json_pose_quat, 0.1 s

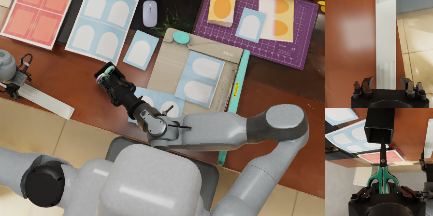R 368 246 256, 48 79 -37, -87 47 -12, 22. L 276 572 38, 0 0 -100, -99 15 0, 65. Camera 35 -58 1589, 21 7 -97, 31 -95 0
{"right": {"position": [0.368, 0.246, 0.256], "rotation": [0.506, -0.452, 0.694, 0.242], "gripper": 0.022}, "left": {"position": [0.276, 0.572, 0.038], "rotation": [0.001, 0.651, -0.759, -0.001], "gripper": 0.065}}

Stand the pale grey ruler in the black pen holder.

{"right": {"position": [0.370, 0.244, 0.218], "rotation": [0.503, -0.449, 0.698, 0.240], "gripper": 0.000}, "left": {"position": [0.275, 0.572, 0.038], "gripper": 0.066}}
